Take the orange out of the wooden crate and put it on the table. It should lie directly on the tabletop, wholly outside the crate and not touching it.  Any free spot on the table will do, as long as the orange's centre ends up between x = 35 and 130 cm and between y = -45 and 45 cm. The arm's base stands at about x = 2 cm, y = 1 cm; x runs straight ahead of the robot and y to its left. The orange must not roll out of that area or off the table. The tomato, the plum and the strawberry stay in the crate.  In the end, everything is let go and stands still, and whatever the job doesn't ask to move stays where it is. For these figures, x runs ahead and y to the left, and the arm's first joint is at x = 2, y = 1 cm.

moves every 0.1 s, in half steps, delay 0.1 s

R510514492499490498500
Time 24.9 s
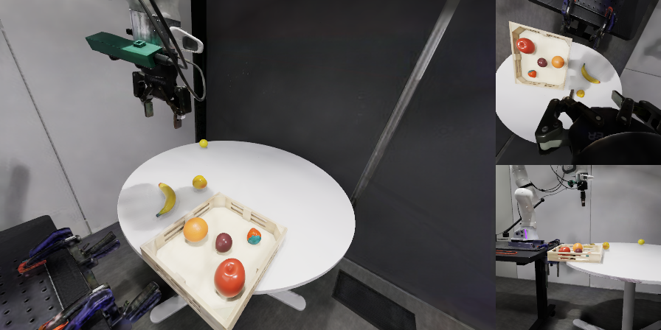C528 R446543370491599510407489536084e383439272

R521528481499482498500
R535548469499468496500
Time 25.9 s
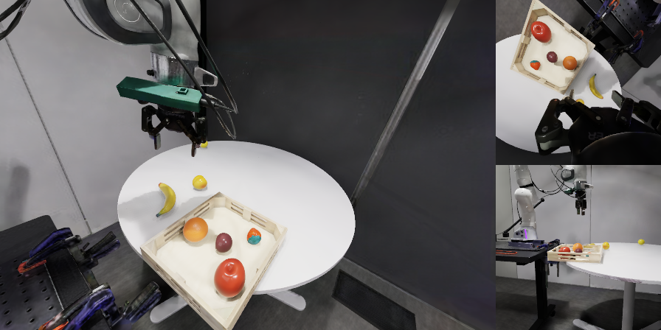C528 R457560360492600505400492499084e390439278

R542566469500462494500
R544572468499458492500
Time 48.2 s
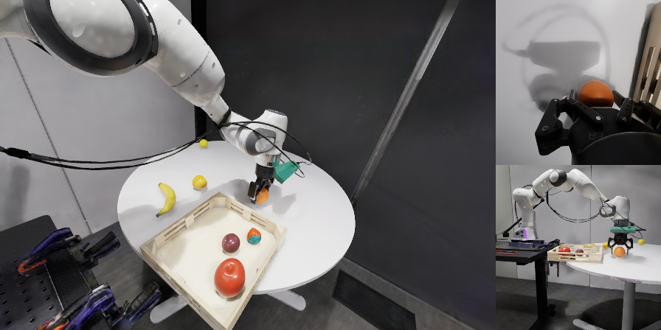C528 R521620399500600500440500420084e440499332

R497498497
R497498497
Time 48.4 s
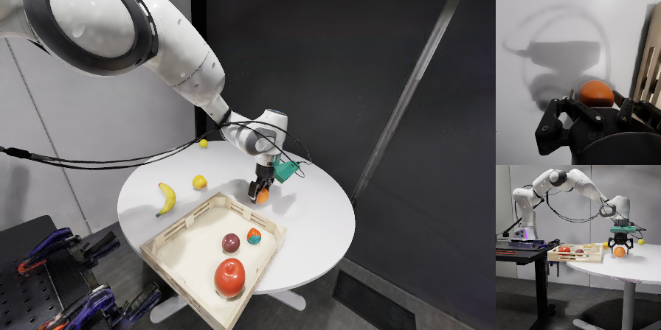C528 R522619399500600501440500420084e440499332

R497498497
R497478497
R497458497
R497420497
R496390495
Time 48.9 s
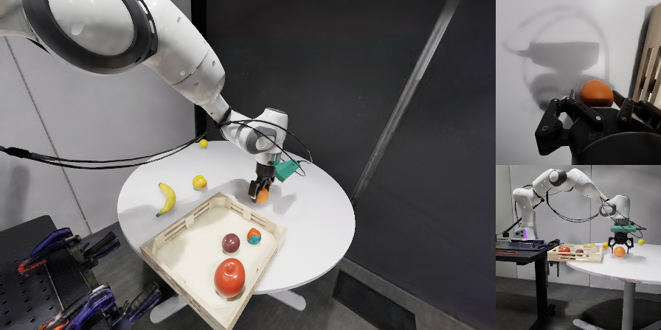C528 R522616400500600501440500420084e439497331

R493380494
R489382489
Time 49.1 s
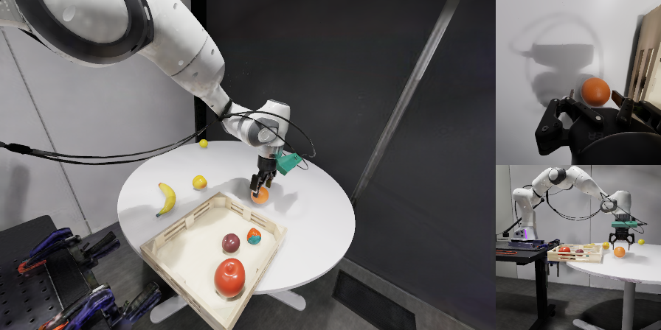C528 R523610401500600501440501420084e439494331

R486410486
R485436484
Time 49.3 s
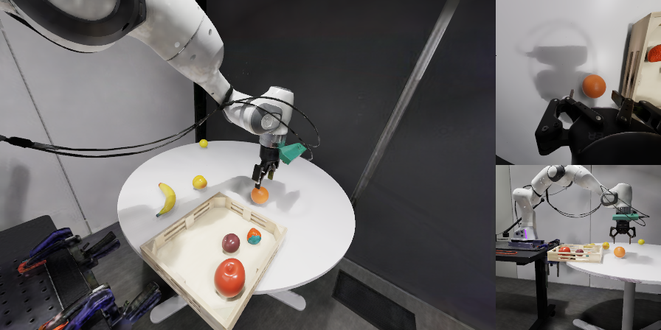C528 R523599401500600501440501420084e438489329

R485464484
R485484484
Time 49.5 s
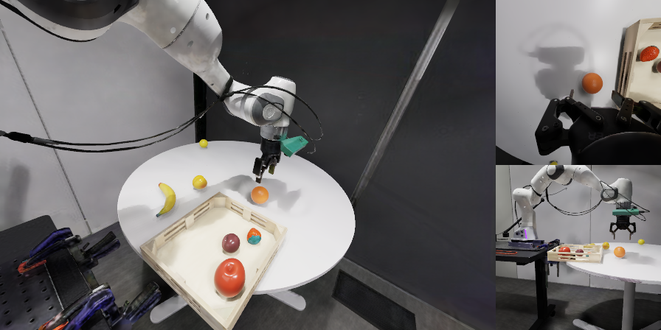C528 R523596401500600501440501420084e437487329

R488494485
R489498487
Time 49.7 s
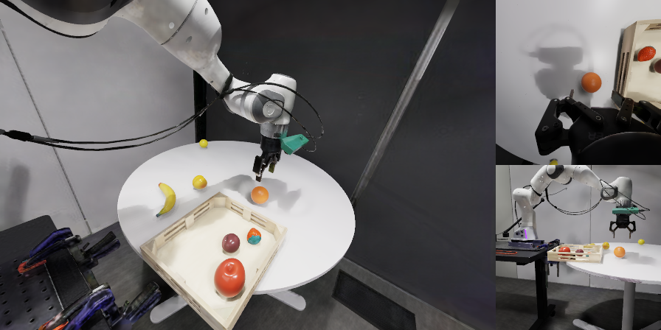C528 R523595401500600501440501420084e437486328

R489498489
R490496491
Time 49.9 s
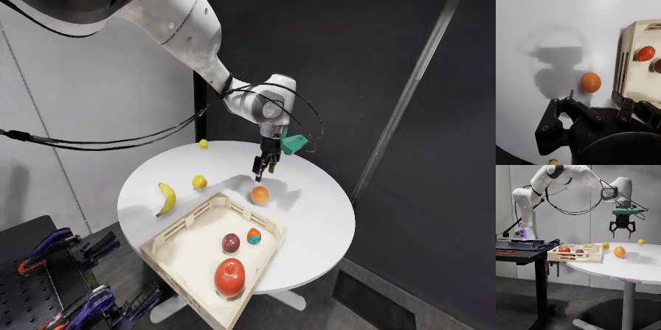C528 R522595400500600501440500420084e437486328

R490494491
R493494492
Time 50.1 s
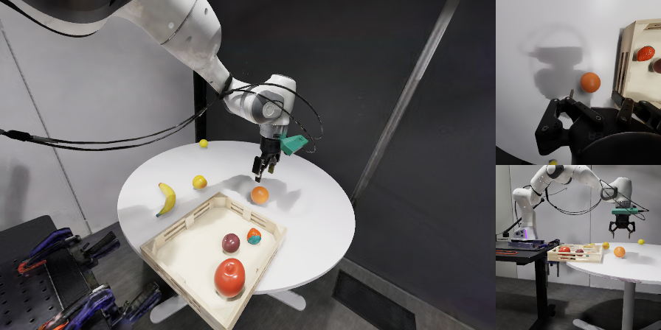C528 R522595400499600501440500420084e436485328

R494494496
R497496499
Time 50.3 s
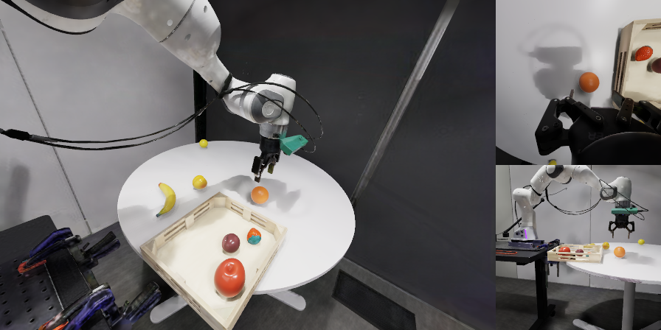C528 R522594399499600500440500420084e436485328

hold
hold
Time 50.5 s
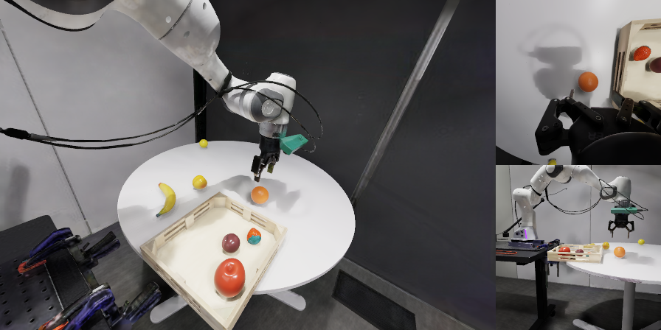C528 R521594399499600500440499420084e436484327

R503504503
R503504503
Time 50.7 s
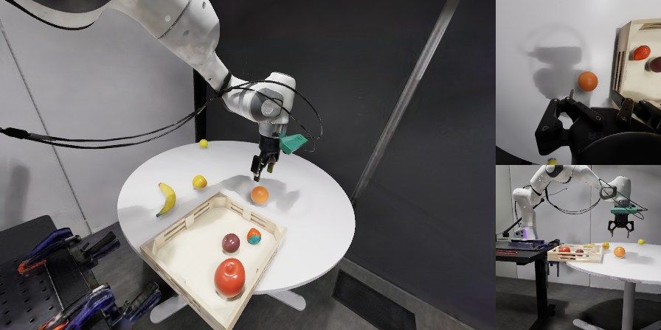C528 R521594399499600500440499420084e436484328

R505502502
R507502502
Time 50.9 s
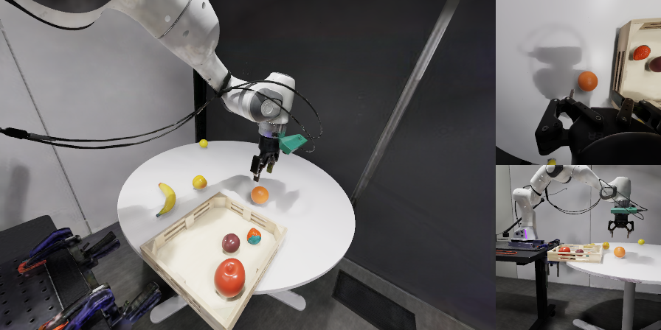C528 R521594399499600500440499420084e436484328

R507502502
R505502502
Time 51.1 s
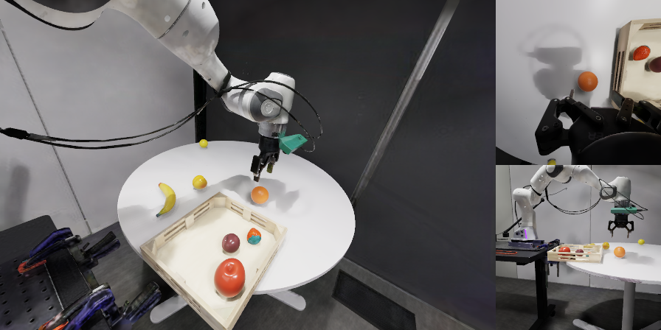C528 R521594399499600500440499420084e436484328

R503504503
R501504502
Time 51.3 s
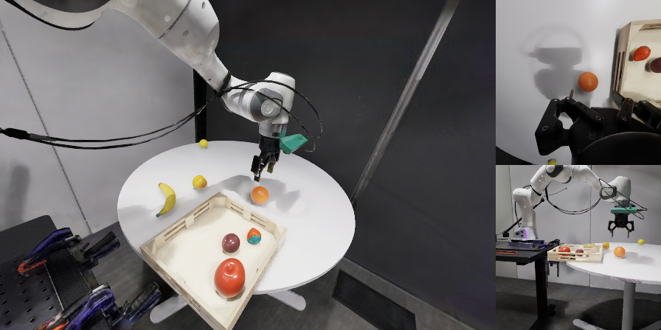C528 R521594399499600500440500420084e436484328

R501504502
hold
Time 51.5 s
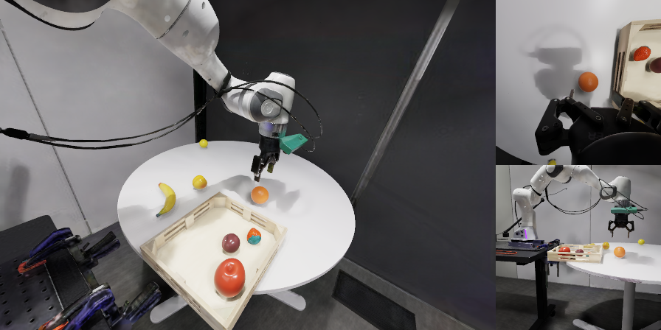C528 R521594399500600500440500420084e436484328

hold
hold
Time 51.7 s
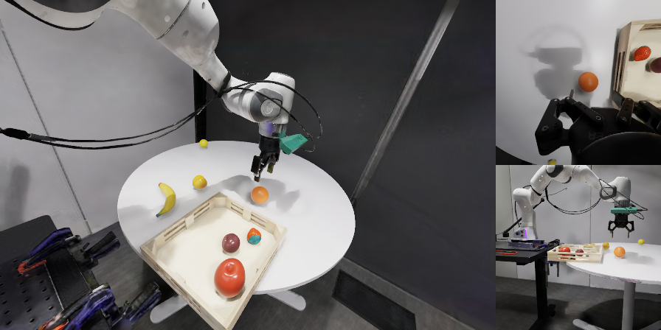C528 R521594399500600500440500420084e436484328

hold
hold
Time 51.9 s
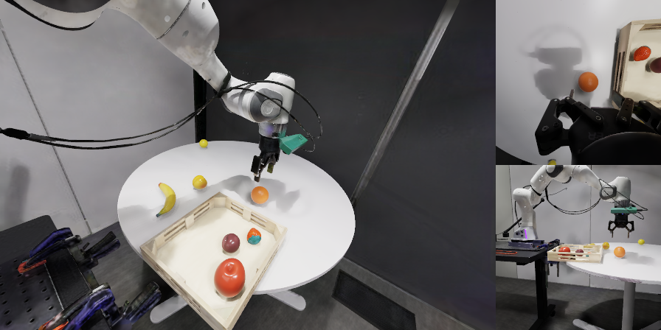C528 R521594399500600500440500420084e436484328

hold
hold
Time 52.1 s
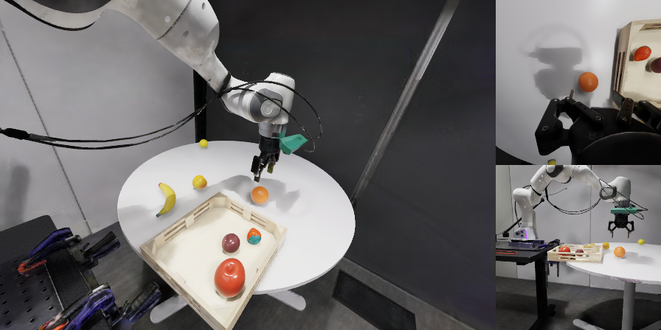C528 R521594399500600500440500420084e436484328

hold
hold
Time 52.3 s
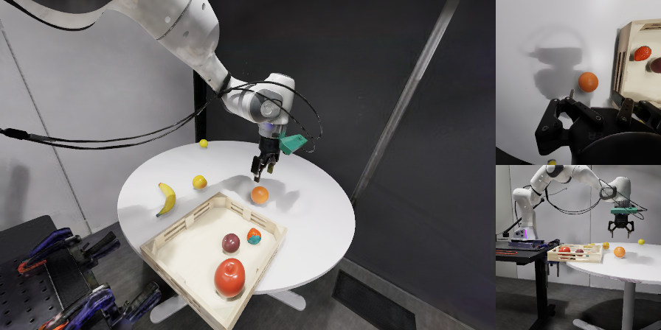C528 R521594399500600500440500420084e436484328

hold
hold
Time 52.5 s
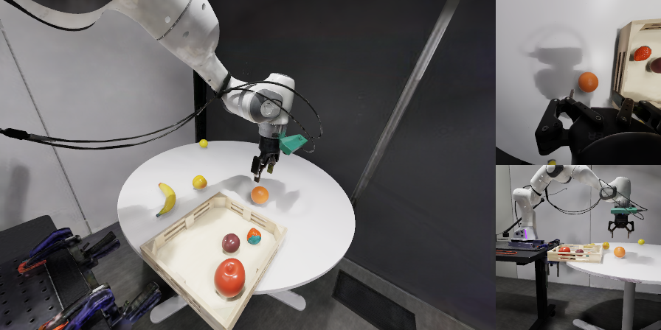C528 R521594399500600500440500420084e436484328

done
